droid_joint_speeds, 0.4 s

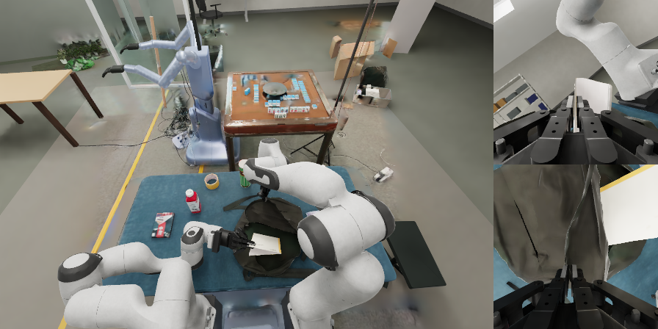R joints 15 0 2 -129 7 117 91, 439 -99 220, -24 5 -97, -80 56 22, 4. L joints 90 83 -58 -160 1 138 116, 229 -16 168, -33 -94 8, -75 21 -62, 4. Camera -107 -6 1134, 65 -1 -76, -5 -100 -3

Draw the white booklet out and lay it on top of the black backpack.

[0.00, 0.00, 0.00, 0.00, 0.00, 0.00, 0.00, 1.00, 0.08, -0.12, -0.13, -0.02, -0.51, -0.08, -0.39, 1.00]
